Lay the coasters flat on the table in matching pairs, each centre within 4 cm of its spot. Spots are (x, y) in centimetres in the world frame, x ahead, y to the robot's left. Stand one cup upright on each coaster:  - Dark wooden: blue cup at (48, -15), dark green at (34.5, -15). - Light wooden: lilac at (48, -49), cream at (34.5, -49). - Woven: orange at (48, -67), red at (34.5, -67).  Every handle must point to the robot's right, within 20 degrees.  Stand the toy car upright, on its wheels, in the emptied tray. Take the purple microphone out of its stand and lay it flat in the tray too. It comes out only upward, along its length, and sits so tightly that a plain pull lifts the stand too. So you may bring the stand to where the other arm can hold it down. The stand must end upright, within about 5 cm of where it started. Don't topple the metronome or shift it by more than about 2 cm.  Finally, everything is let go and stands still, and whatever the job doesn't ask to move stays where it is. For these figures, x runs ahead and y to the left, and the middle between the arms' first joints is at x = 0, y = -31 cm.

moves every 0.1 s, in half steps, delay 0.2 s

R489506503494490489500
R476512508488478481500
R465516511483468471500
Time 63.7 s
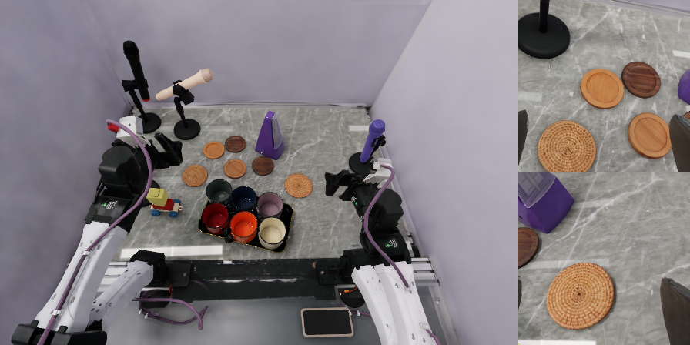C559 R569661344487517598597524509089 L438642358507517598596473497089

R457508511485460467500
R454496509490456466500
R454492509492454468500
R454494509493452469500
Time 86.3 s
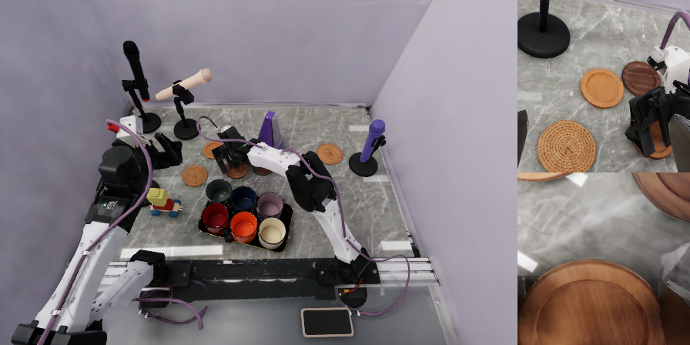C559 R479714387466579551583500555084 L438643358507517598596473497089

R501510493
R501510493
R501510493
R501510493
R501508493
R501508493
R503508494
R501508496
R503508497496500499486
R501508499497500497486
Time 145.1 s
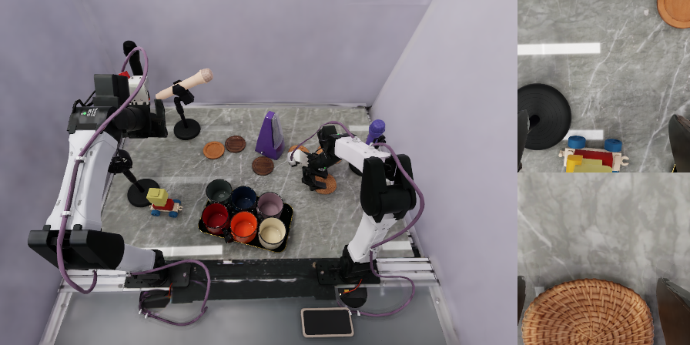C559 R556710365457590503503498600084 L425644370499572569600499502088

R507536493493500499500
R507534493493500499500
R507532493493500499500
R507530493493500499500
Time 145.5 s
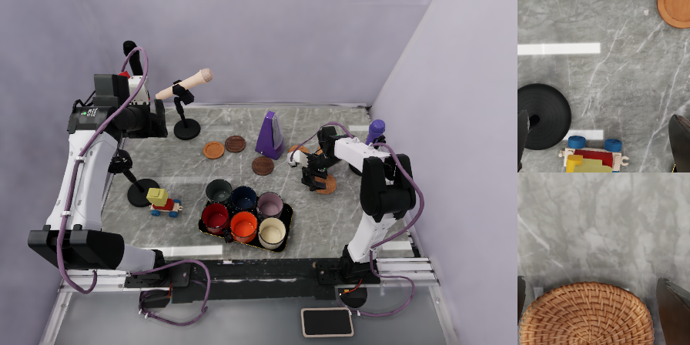C559 R556711365457590503503498600084 L425644370499572569600499502088

R507530493493500499500
R507530493493500499500
R507528493493500499500
R504518496
R503506500
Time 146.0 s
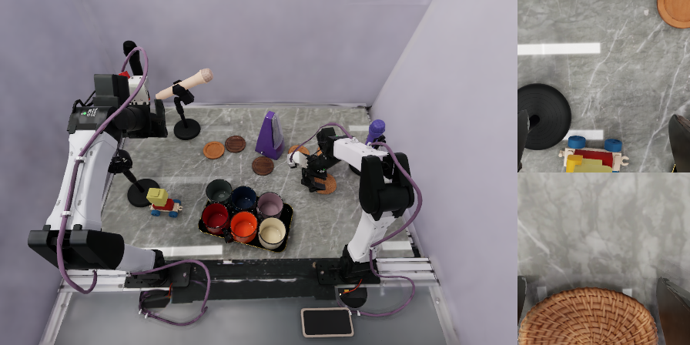C559 R556715364458591500503501600084 L425644370499572569600499502088

R508504500
R517504499
R534502499
R549502497
R565502492499500499500
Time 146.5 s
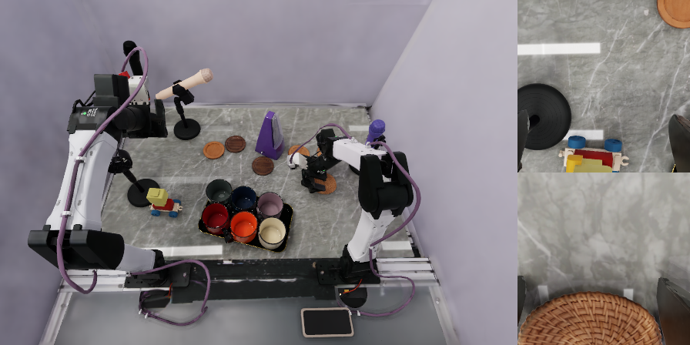C559 R557715365457591501502500600084 L425644370499572569600499502088

R569502488498500496500
R566502485497498494500
R550502484496496493500
R547502481497494489500
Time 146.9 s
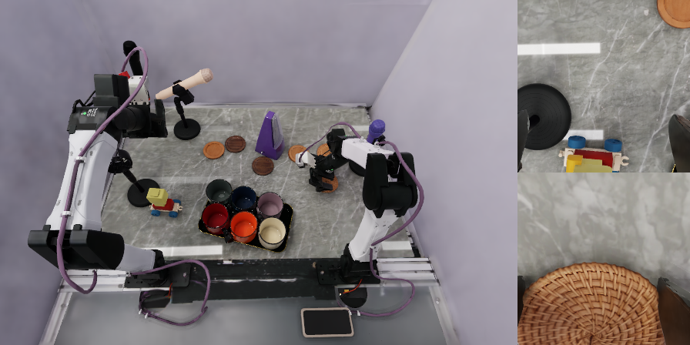C559 R565715366456590503504499600084 L425644370499572569600499502088

R545504482495494487500
R546504483495496485500
R549504483495498485500
R548504484495498482500
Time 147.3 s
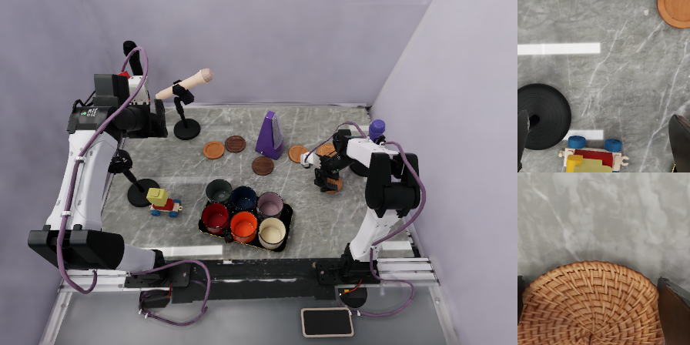C559 R569715366456590503503498600084 L425644370499572569600499502088

R548504484495498482500
R548504484495498482500
R550504484495498482500
R546504486495498482500
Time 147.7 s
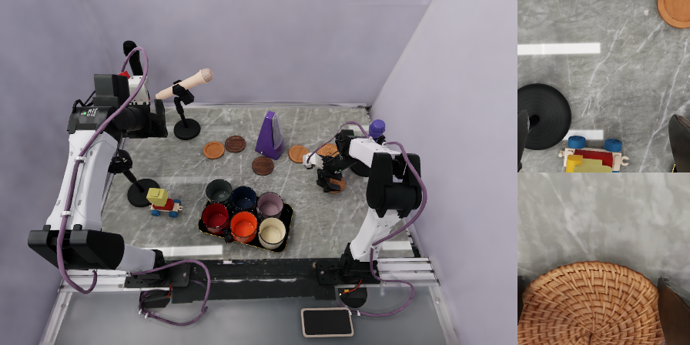C559 R571715365458591502503499600084 L425644370499572569600499502088

R539504487495498485500
R534504488497498486500
R531504488497498486500
R531502488497498486500
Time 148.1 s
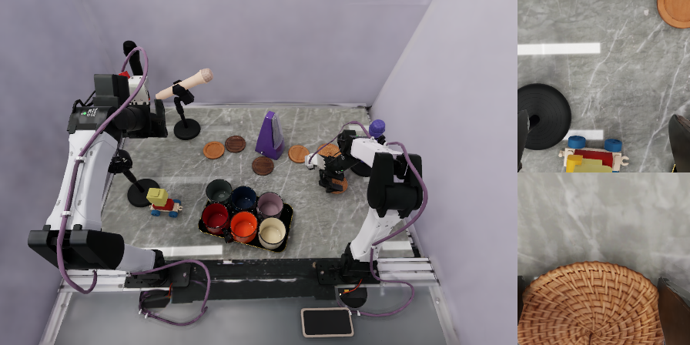C559 R573715365459591502503499600084 L425644370499572569600499502088

R531502488497500486500
R531504488497500486500
R532502489497500486500
R535502489497500486500
R538500489497500486500
R542500487497498486500
R543500489495498487500
R538500489495498487500
R531500490497498489500
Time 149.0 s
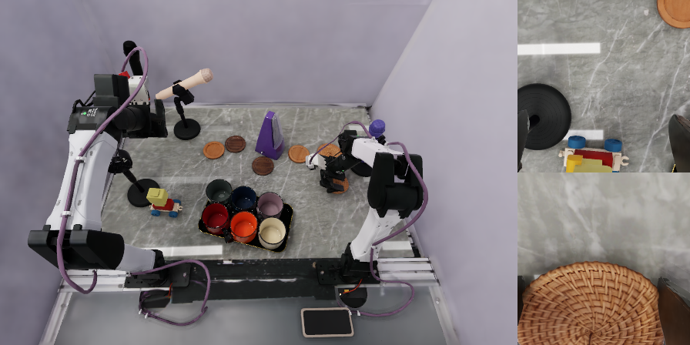C559 R575715365461592502503499600084 L425644370499572569600499502088

R522500491495498490500
R522498491497500492500
R522498491497500492500
R522500491497500492500
R522498491497500492500
R522498491497500492500
R513496495497498492505 L524516506497504500500
R503494497497498492505 L550532511496508499500
R497492500497498492500 L564544513494510500500
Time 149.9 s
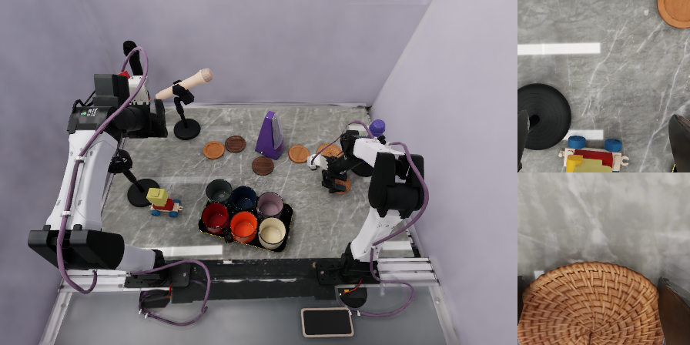C559 R576715365461592502503499600085 L425644370499572569600499502088

R493488499500498492500 L571554517494508500500
R490482499501496493500 L566554523496506502500
R487478499503496494500 L560552526497504503500
R486464500507496496500 L563554526497504503500
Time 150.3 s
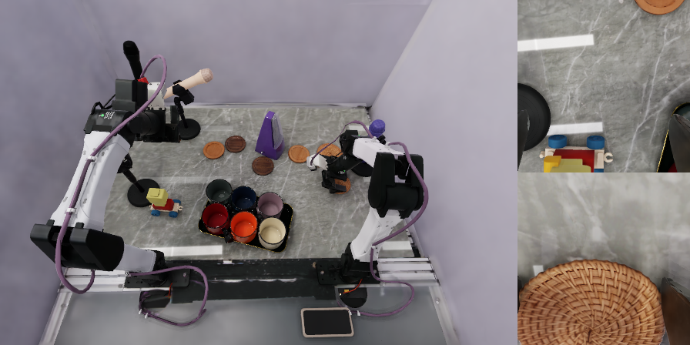C559 R576715365464593502501499600088 L437651370505575566600499494088

R483448501513496498500 L564554525499504501500
R484438502516496498500 L563550523500504503500
R489442500514498500500 L564554522500504503500
R491458497508500500500 L566554523500504503500
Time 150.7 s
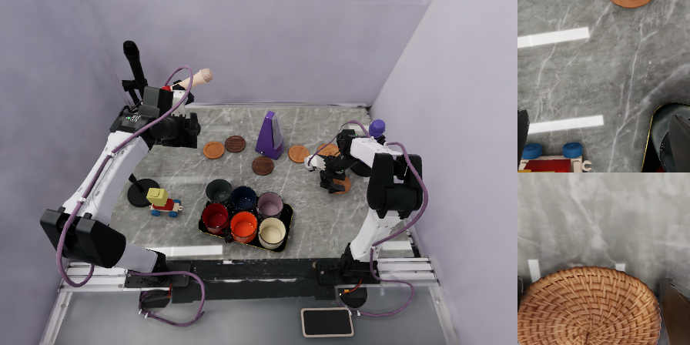C559 R575712365465594504499496600088 L448659372508577563599499489088

R494474492 L563554523499504501500
R495482490 L564556522499504501500
R494482492 L564558522501504501500
R494482492 L564556519501504501500
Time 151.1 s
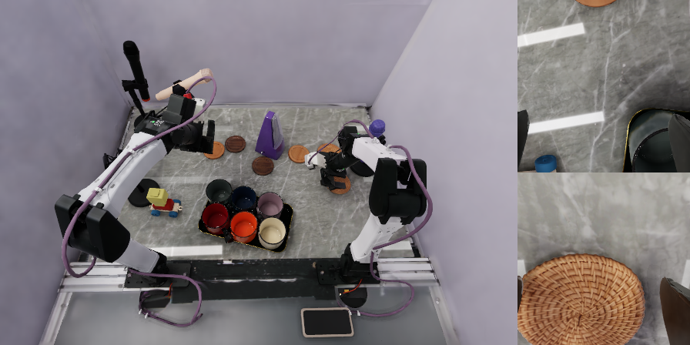C559 R574709366465594507498492600088 L458667373510579560599500484088

R494482492 L567558519501504501500
R497484494 L567556522503504500500
R500490494 L564556519503504500500
L567556519504504501500
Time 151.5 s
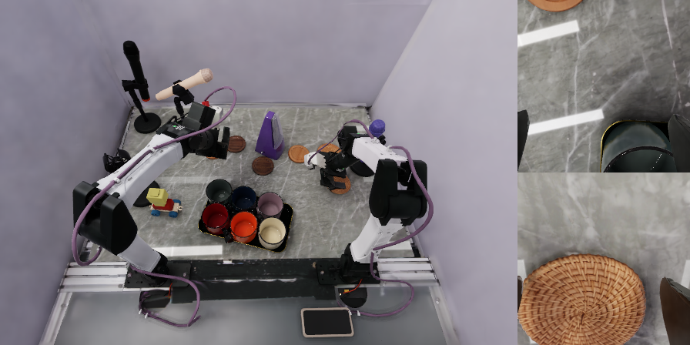C559 R573707365465593508498491600088 L469676374513580559598500479088

L571556517506504500500
L568552518507504501500
L571554515508502500500
L573552516510502498500
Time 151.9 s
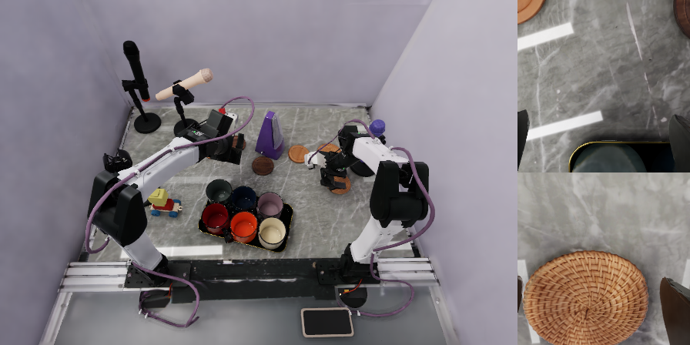C559 R573707365465594507499492600088 L480684375516580558596499474088

L570548516510502498500
L573548516511502500500
L574550515513500498500
L571546515514500497500
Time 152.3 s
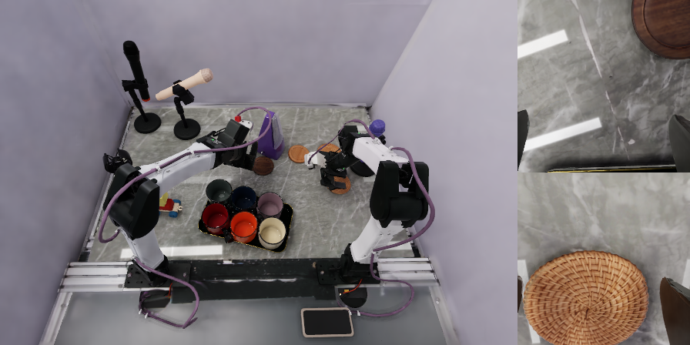C559 R573707365465594507499492600088 L491692375519579559595499470088

L566544515514498497500
L554542518514498497500
L544540517511496497500
L537536516511496497500
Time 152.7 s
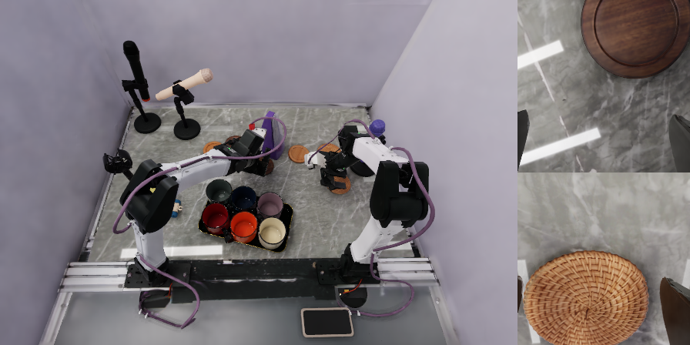C559 R573707365465594507499492600088 L502699375521576561594500467088

L529528513510496498500
L520526513510496498500
L513524512507496498500
L506526511506496500500
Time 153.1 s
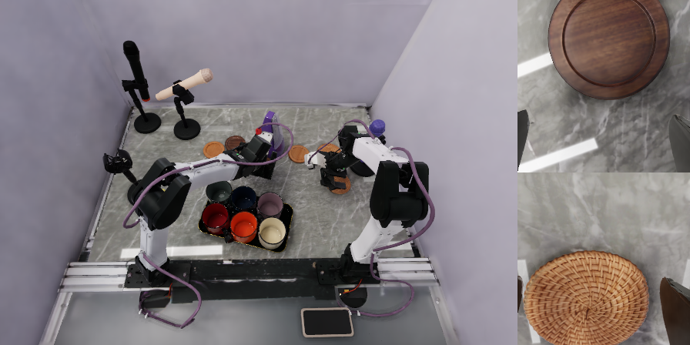C559 R573707365465594507499492600088 L507703376523574563594499467088

L505528510
L504530507
L504532507
L504528504
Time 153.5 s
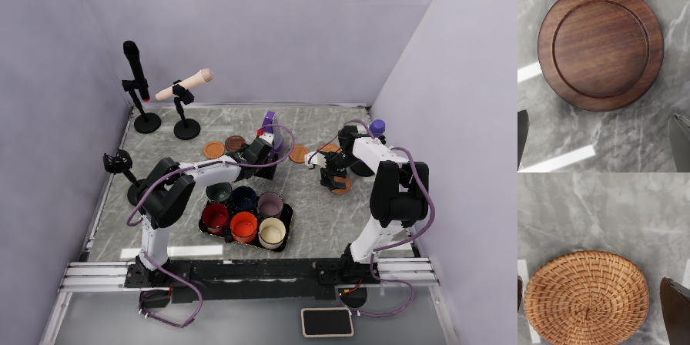C559 R573707365465594507499492600088 L508705377523573564595498467088

L502522504
L500516503
L499512504
L499514501
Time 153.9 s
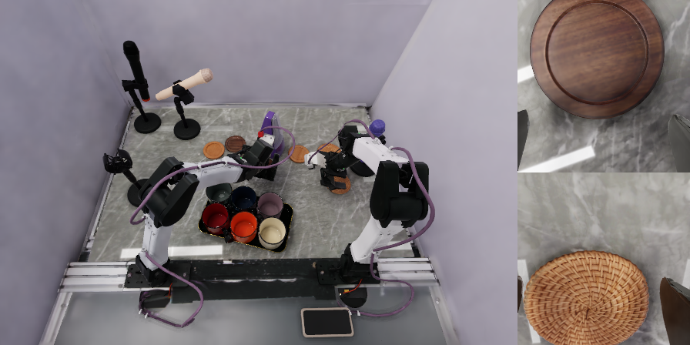C559 R573707365465594507499492600088 L509707377524573564595498467088

L499514501
L497514500
L497510500
hold
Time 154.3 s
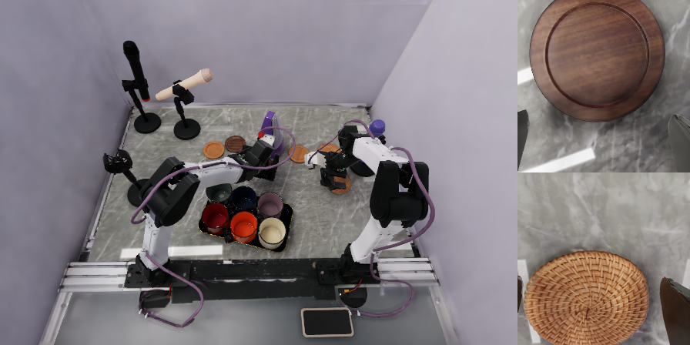C559 R573707365465594507499492600088 L509709377522573565595499468088

hold
hold
hold
hold
